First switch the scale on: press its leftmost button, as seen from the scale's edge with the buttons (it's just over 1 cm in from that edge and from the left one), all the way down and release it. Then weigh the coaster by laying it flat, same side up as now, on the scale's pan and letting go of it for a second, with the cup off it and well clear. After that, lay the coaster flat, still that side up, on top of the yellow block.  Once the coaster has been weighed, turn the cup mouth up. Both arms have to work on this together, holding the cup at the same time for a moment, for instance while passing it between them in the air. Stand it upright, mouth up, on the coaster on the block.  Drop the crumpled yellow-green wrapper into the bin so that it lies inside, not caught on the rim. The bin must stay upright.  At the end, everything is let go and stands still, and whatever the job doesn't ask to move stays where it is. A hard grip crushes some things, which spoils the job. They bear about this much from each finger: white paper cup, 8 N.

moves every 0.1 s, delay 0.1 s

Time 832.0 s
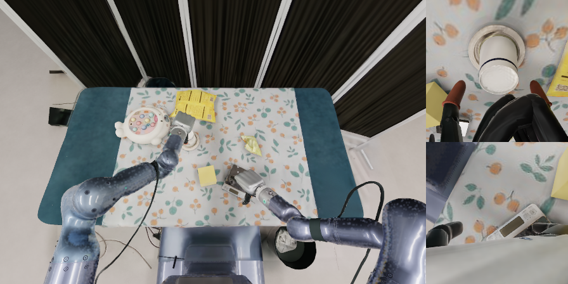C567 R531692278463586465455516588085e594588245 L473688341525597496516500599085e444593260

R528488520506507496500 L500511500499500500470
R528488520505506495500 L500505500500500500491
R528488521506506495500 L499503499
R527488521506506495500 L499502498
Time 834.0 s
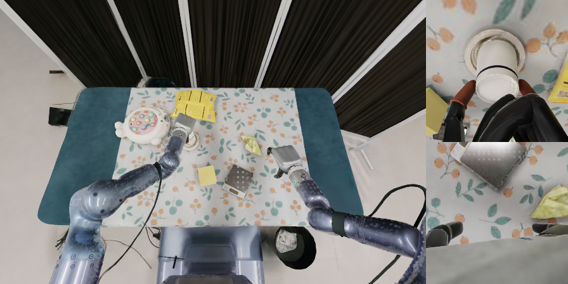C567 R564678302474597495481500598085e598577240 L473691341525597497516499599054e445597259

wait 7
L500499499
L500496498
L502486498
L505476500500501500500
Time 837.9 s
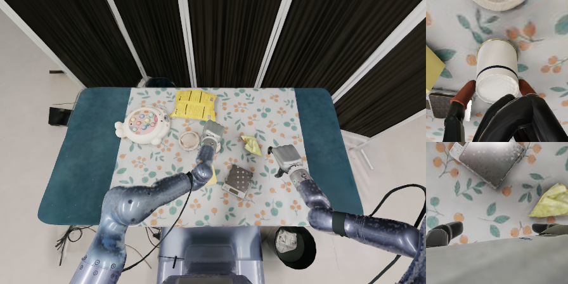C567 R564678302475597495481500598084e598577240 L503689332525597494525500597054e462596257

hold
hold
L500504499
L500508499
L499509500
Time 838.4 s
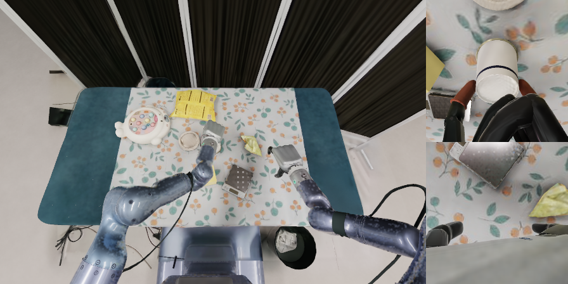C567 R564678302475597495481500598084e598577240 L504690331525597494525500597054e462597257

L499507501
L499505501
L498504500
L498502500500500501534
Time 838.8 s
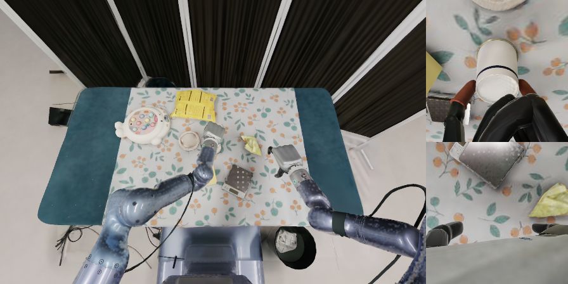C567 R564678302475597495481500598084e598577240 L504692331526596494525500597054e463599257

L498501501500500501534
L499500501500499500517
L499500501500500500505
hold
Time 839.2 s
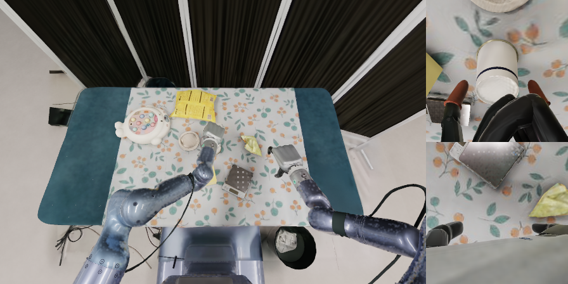C567 R564678302475597495481500598084e598577240 L504693331525597493525500597079e463600257

hold
hold
L499496500
L500492500
L500479501
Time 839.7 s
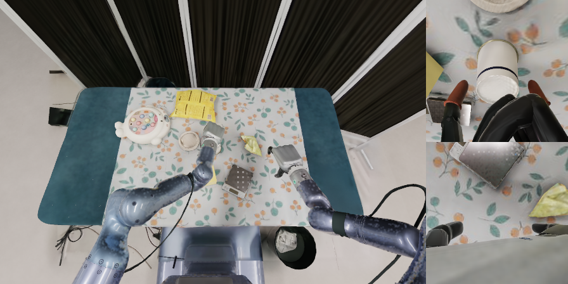C567 R564678302475597495481500598084e598577240 L503692331525597493525500597079e462598257

L501467500
L498470501501500499460
L494479501501500498460
L483494499501501498474
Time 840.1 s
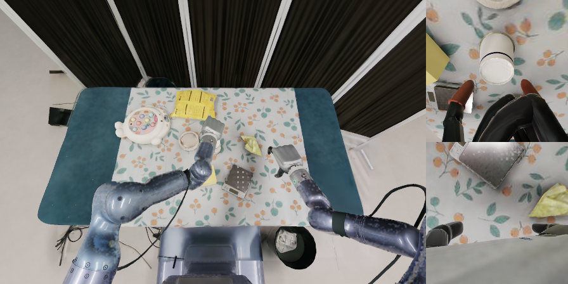C567 R564678302475597495481500598084e598577240 L502682331526596494525499597052e459590258

L474502499501502498492
L467511498501502499500
L467514498502502498500
L467517497502502498500
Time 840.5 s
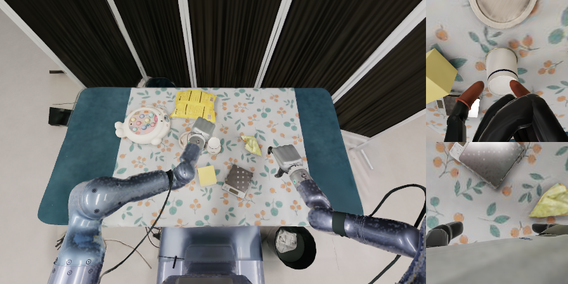C567 R564678302475597495481500598084e598577240 L492683331529596495528497596034e447589260

L467516497501502498500
L468515498501502498500
L470514498502502498500
L481510498
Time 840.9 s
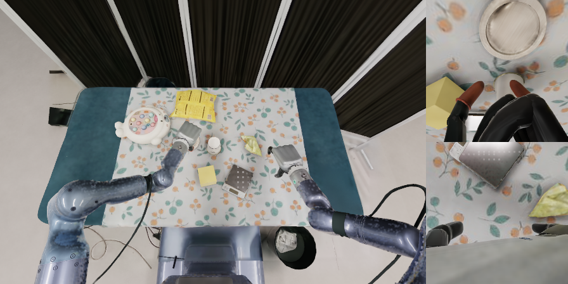C567 R564678302475597495481500598084e598577240 L479689330532595497530493595034e434595258

L487511498500501499500
L490512499501502498500
L488513499
L490511499500501499500
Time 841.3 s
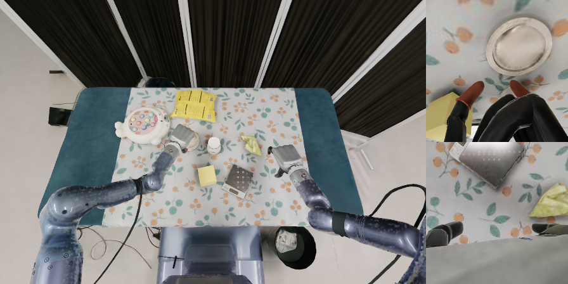C567 R564678302475597495481500598084e598577240 L473694329533594497532491594034e427601256

L496506499
L497506499
L499506500
L497507499500501499500
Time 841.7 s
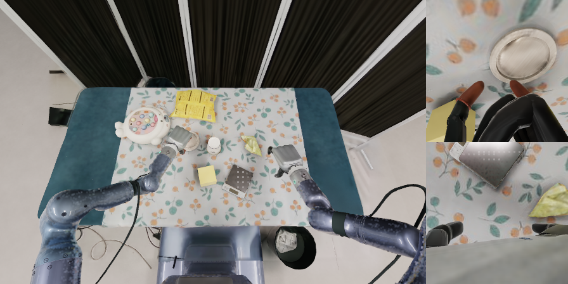C567 R564678302475597495481500598084e598577240 L470697329534594497532491594034e425604254

L498507499
L497507499
L498507500501500499500
L499504500
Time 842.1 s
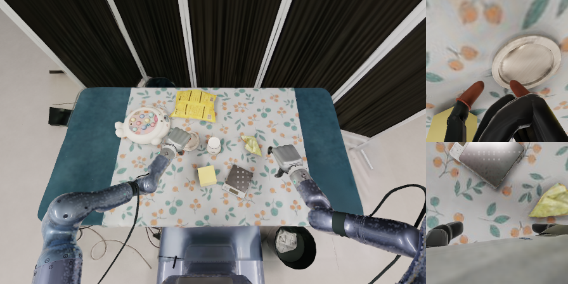C567 R564678302475597495481500598084e598577240 L469700329535594497533490594034e423607253

hold
hold
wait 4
L501503500
L501506499
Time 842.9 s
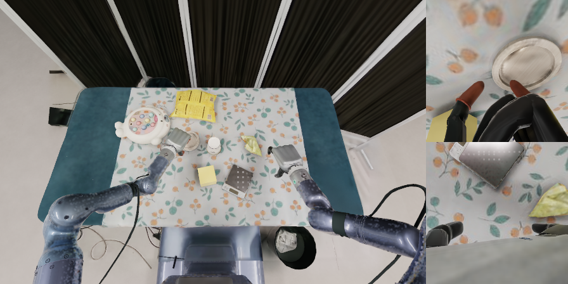C567 R564678302475597495481500598084e598577240 L469701329535593498533489594034e423608253

L500505499
L500505500
L500506500
L501506499
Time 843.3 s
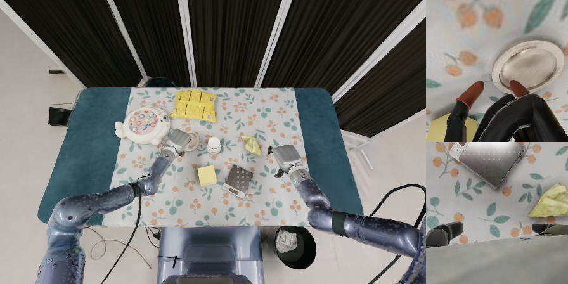C567 R564678302475597495481500598084e598577240 L469703329535593498533489594034e424610252

L501506499
L500507500
L500506500
L499504500
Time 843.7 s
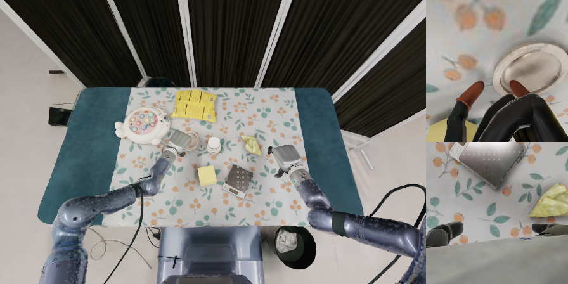C567 R564678302475597495481500598084e598577240 L469705329536593498533489594034e425613252

L499504500
L500505500
L500505499
L500504500
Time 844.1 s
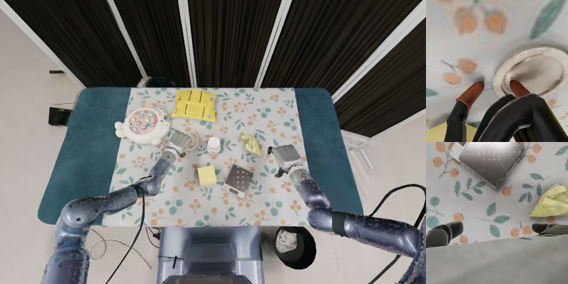C567 R564678302475597495481500598084e598577240 L469707329536593498533489594034e425614251

L500505500
L500500500
L500500500500500500500
hold
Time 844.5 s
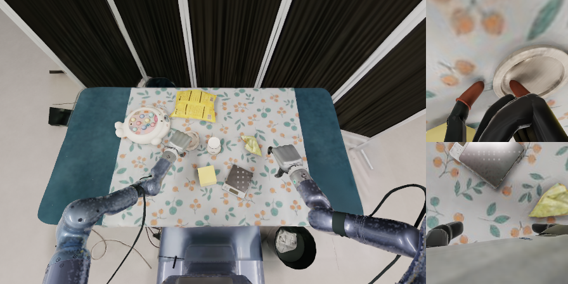C567 R564678302475597495481500598084e598577240 L470707329536593499533489594033e426615251

hold
L499502500
L499503500
L500503499500500500469
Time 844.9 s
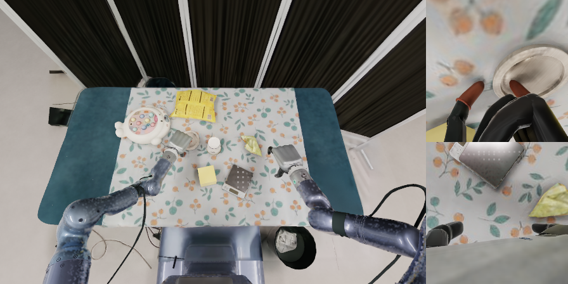C567 R564678302475597495481500598084e598577240 L470707330536593499533488594033e426615251

L500504499499500500469
L500502499
L500502498
L500502498
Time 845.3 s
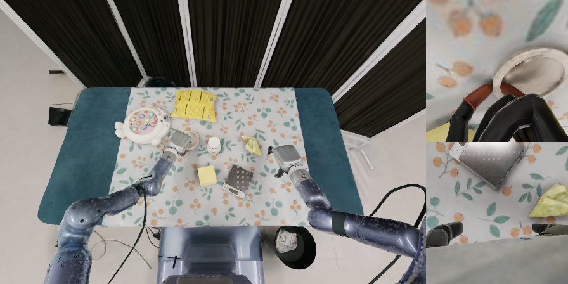C567 R564678302475597495481500598084e598577240 L470707330536593499532488594009e426615251

L500502498
L500502498
L500502498
L500502499
hold
L500501498
L500501498
L500494499
L500487499
L501470502
L500456505
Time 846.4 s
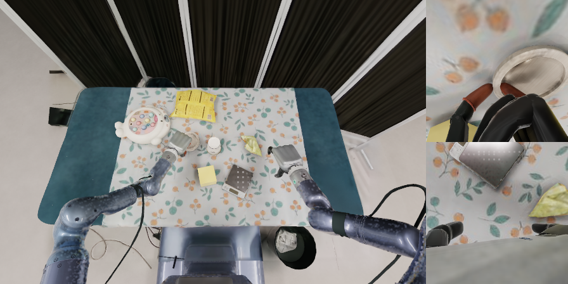C567 R564678302475597495481500598084e598577240 L470705328536593497533491594009e425611252

L499447507
L499446505
L504455501
L509464497
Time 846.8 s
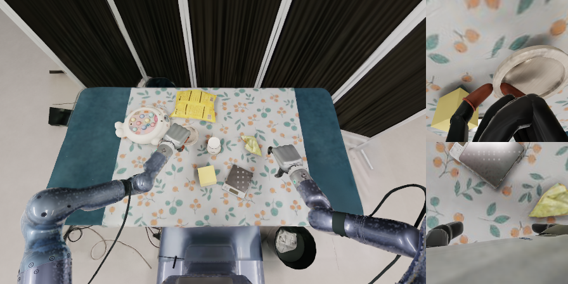C567 R564678302475597495481500598084e598577240 L470687328536593497533490594009e421596255

L518480489
L523489487
L527497482
L528498481
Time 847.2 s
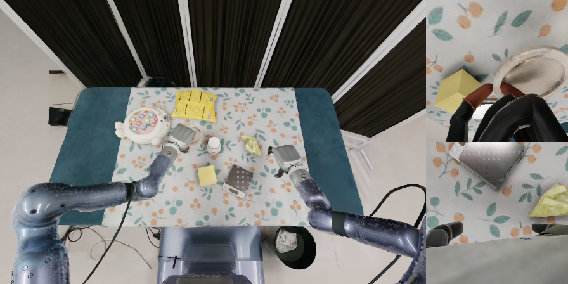C567 R564678302475597495481500598084e598577240 L478681322536593498533490594009e425589256

L528499481
L528499481
L528498481
L529498482
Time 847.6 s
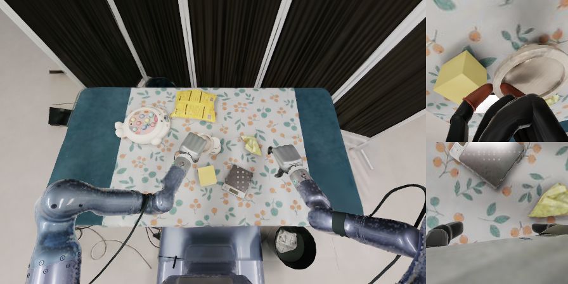C567 R564678302475597495481500598084e598577240 L489682314535593497533490594009e433591258

L529498482
L529498481
L528498481
L528498481
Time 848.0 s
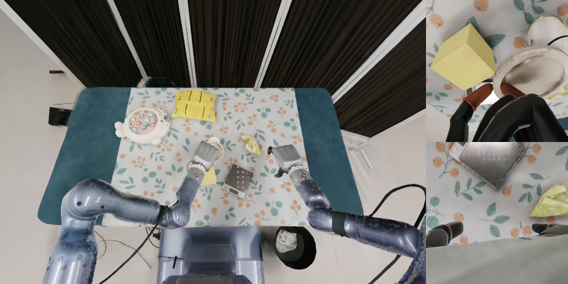C567 R564678302475597495481500598084e598577240 L500683305535593498533490594009e443594259

L528498481
L528498480
L528498481
L528498481501500500496
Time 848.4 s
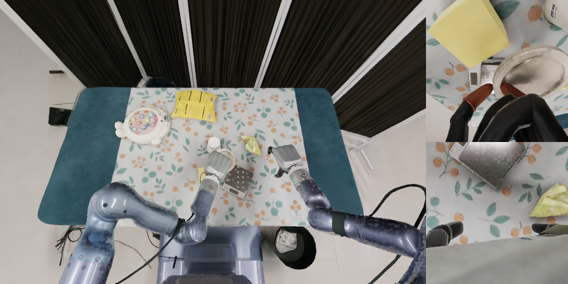C567 R564678302475597495481500598084e598577240 L512684296535593497533490594009e453599258

L528499481
L528499481
L526501483
L524502484
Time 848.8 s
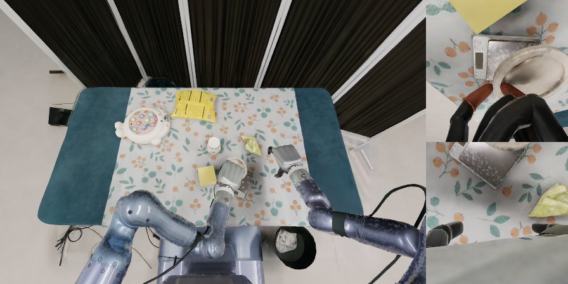C567 R564678302475597495481500598084e598577240 L523685288535594497534490594009e464603255

L516511489
L510517494
L504512499e511504493
L502509501e509500495
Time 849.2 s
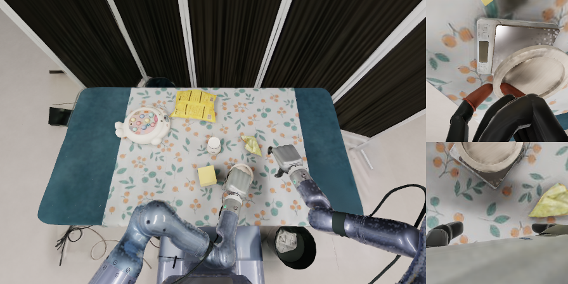C567 R564678302475597495481500598084e598577240 L529690283536593497533490594009e471608251

L500509504
L500510503
L501507503
L500506503
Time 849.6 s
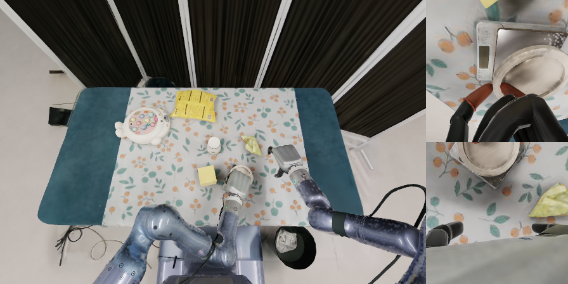C567 R564678302475597495481500598084e598577240 L529695283535594497534490594009e474610249

L500503503
L500503503e506496498
L500503503e507496498
L499504503
